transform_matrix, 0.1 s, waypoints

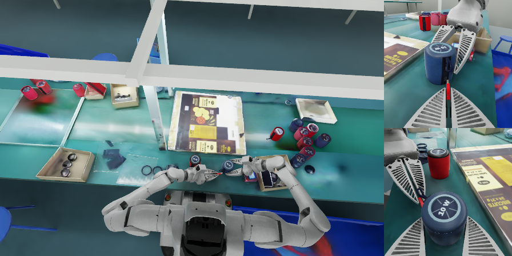R 415 -175 43, 13 73 -67, 98 -17 0, 81. L 363 -93 37, 28 -80 -53, -92 -38 9, 6. Camera -106 44 1336, 53 3 -85, 9 -100 2
right matrix: 0.119 0.985 0.126 0.415 0.662 -0.174 0.729 -0.175 0.740 -0.003 -0.673 0.043; gripper: 0.081
left matrix: 0.272 -0.919 0.285 0.363 -0.461 -0.384 -0.800 -0.093 0.845 0.086 -0.528 0.037; gripper: 0.006

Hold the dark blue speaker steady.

right matrix: 0.120 0.983 0.138 0.414 0.660 -0.183 0.729 -0.174 0.742 0.004 -0.671 0.044; gripper: 0.075
left matrix: 0.272 -0.919 0.285 0.366 -0.466 -0.385 -0.797 -0.094 0.842 0.084 -0.533 0.037; gripper: 0.000
